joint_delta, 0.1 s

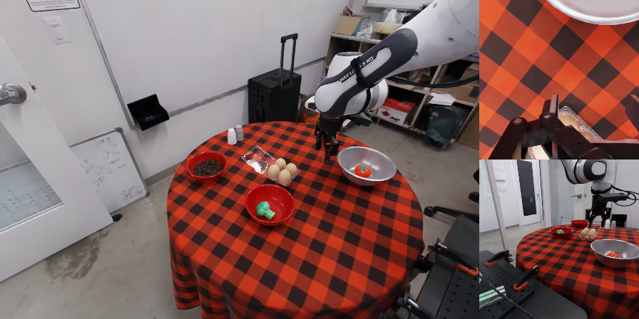R joints -2 30 -15 -112 14 141 -79, 605 -159 119, 3 3 -100, -81 58 -1, 66. Camera 295 494 651, 59 -51 -63, -67 -74 -4

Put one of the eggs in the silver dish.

R542593500647477430591501
